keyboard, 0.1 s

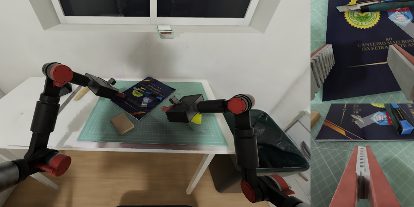R 45 425 435, -67 55 51, 63 6 77, 0. L -179 418 542, 53 68 50, 69 -1 -72, 52. Base. Head 0 42. Camera 487, 0 67 74, 100 -1 0

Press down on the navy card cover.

L> d1 r2 s1 q1 x1
